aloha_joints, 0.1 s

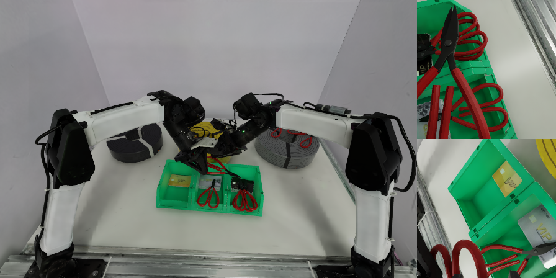R joints 39 116 100 -46 -40 10, 312 -16 180, -11 73 -67, 59 -50 -64, 30. L joints -44 120 113 -73 36 63, 247 26 177, -31 -51 -80, -91 39 11, 9. Camera -170 7 662, 76 1 -65, 2 -100 1
[-0.768, 2.098, 1.966, -1.270, 0.628, 1.104, 0.10, 0.678, 2.017, 1.746, -0.806, -0.691, 0.173, 0.32]

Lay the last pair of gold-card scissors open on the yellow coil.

[-0.768, 2.097, 1.966, -1.270, 0.627, 1.104, 0.00, 0.678, 2.055, 1.773, -0.843, -0.717, 0.151, 0.33]
